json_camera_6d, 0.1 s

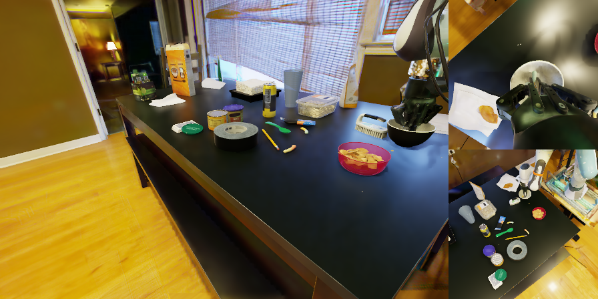R 560 -51 661, 7 89 45, -100 7 2, 14. Camera 330, -7 -89 -45
{"arm": {"position": [0.560, -0.051, 0.661], "rotation": [0.014, 0.450, -0.893, -0.998, 0.065, 0.018], "gripper": 0.014}}

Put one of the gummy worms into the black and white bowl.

{"arm": {"position": [0.559, -0.052, 0.659], "rotation": [0.012, 0.451, -0.892, -0.998, 0.064, 0.019], "gripper": 0.003}}
